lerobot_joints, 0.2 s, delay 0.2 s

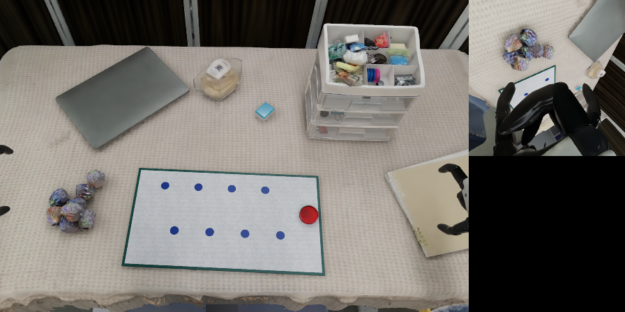R joints 2 -66 3 -93 -86 86 -9, 308 -412 175, 40 44 -80, 90 -1 44, 97, tips -22 72 134, -29 157 134, -30 80 81, -46 82 72, -61 84 62. L joints -5 -65 -2 -90 87 86 1, 330 418 190, 39 -49 -78, 87 -8 49, 97, tips 28 75 131, 40 159 130, 35 83 74, 52 79 71, 66 78 58. Camera 9 -4 871, 49 -1 -87, 0 -100 1
{"right_j1.pos": 2.0, "right_j2.pos": -66.5, "right_j3.pos": 2.6, "right_j4.pos": -93.3, "right_j5.pos": -86.2, "right_j6.pos": 85.6, "right_j7.pos": -9.0, "right_grip.pos": 100, "right_thumb_x.pos": -22.2, "right_thumb_y.pos": 72.4, "right_thumb_z.pos": 133.6, "right_index_x.pos": -29.2, "right_index_y.pos": 157.0, "right_index_z.pos": 133.6, "right_middle_x.pos": -30.5, "right_middle_y.pos": 80.2, "right_middle_z.pos": 80.9, "right_ring_x.pos": -45.7, "right_ring_y.pos": 81.7, "right_ring_z.pos": 71.9, "right_little_x.pos": -60.8, "right_little_y.pos": 83.6, "right_little_z.pos": 61.6, "left_j1.pos": -5.2, "left_j2.pos": -65.0, "left_j3.pos": -2.5, "left_j4.pos": -89.9, "left_j5.pos": 86.8, "left_j6.pos": 85.7, "left_j7.pos": 1.3, "left_grip.pos": 100, "left_thumb_x.pos": 28.4, "left_thumb_y.pos": 75.0, "left_thumb_z.pos": 131.2, "left_index_x.pos": 40.2, "left_index_y.pos": 159.1, "left_index_z.pos": 129.8, "left_middle_x.pos": 34.7, "left_middle_y.pos": 82.7, "left_middle_z.pos": 74.4, "left_ring_x.pos": 52.1, "left_ring_y.pos": 79.2, "left_ring_z.pos": 70.9, "left_little_x.pos": 65.9, "left_little_y.pos": 77.9, "left_little_z.pos": 57.5}

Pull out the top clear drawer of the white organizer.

{"right_j1.pos": 3.0, "right_j2.pos": -67.8, "right_j3.pos": 5.6, "right_j4.pos": -97.5, "right_j5.pos": -79.1, "right_j6.pos": 82.8, "right_j7.pos": -2.0, "right_grip.pos": 100, "right_thumb_x.pos": -22.2, "right_thumb_y.pos": 72.4, "right_thumb_z.pos": 133.6, "right_index_x.pos": -29.2, "right_index_y.pos": 157.0, "right_index_z.pos": 133.6, "right_middle_x.pos": -30.5, "right_middle_y.pos": 80.2, "right_middle_z.pos": 80.9, "right_ring_x.pos": -45.7, "right_ring_y.pos": 81.7, "right_ring_z.pos": 71.9, "right_little_x.pos": -60.8, "right_little_y.pos": 83.6, "right_little_z.pos": 61.6, "left_j1.pos": -10.5, "left_j2.pos": -62.2, "left_j3.pos": 1.0, "left_j4.pos": -85.3, "left_j5.pos": 90.9, "left_j6.pos": 79.0, "left_j7.pos": -9.3, "left_grip.pos": 81, "left_thumb_x.pos": 27.7, "left_thumb_y.pos": 79.6, "left_thumb_z.pos": 128.9, "left_index_x.pos": 41.1, "left_index_y.pos": 153.5, "left_index_z.pos": 131.1, "left_middle_x.pos": 34.7, "left_middle_y.pos": 82.7, "left_middle_z.pos": 74.4, "left_ring_x.pos": 52.1, "left_ring_y.pos": 79.2, "left_ring_z.pos": 70.9, "left_little_x.pos": 65.9, "left_little_y.pos": 77.9, "left_little_z.pos": 57.5}
